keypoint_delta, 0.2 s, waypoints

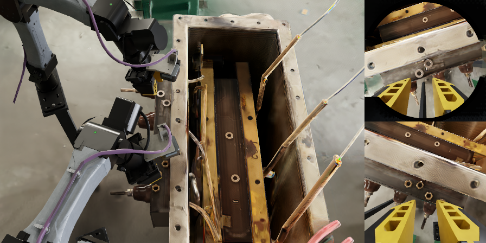R -70 841 376, 43 89 15, 35 -1 -94, 33. L -70 835 613, 39 91 -13, -31 -1 -95, 37. Camera 1702, 0 86 51, 100 0 0

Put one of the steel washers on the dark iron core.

R500500500500500500500500500 L489495506512495496512494506
